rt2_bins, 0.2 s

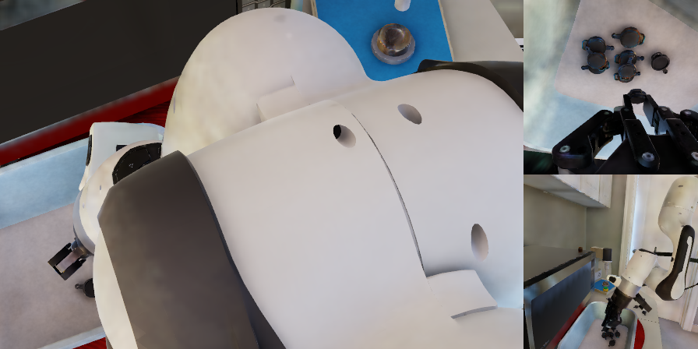R 595 153 65, 36 23 -90, -50 87 2, 21. Camera 162 90 954, 45 -14 -88, -31 -95 0

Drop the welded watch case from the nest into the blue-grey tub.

0 127 131 125 128 127 130 222
